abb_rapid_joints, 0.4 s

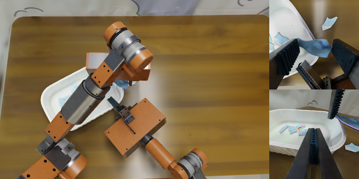R joints 96 -101 -120 -95 9 36 -16, 411 96 75, 74 59 -32, 62 -78 -1, 0. L joints -126 -113 130 -85 -11 126 -49, 472 69 97, 0 -1 -100, -4 -100 1, 52. Camera 254 55 768, 27 -4 -96, -4 -100 3
T_ROB_R: MoveAbsJ [95.8,-101.4,-119.5,-95.2,8.9,36.2,-16.2], vmax, fine, tool0;
T_ROB_R: g_MoveTo 0.0;
T_ROB_L: MoveAbsJ [-126.1,-113.2,130.4,-84.8,-10.5,125.7,-49.1], vmax, fine, tool0;
T_ROB_L: g_MoveTo 52.3;

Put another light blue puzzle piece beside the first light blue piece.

T_ROB_R: MoveAbsJ [95.8,-101.4,-119.5,-95.3,8.9,36.4,-16.2], vmax, fine, tool0;
T_ROB_L: MoveAbsJ [-132.4,-113.7,135.0,-71.4,-17.1,115.9,-34.6], vmax, fine, tool0;
T_ROB_L: g_MoveTo 46.5;
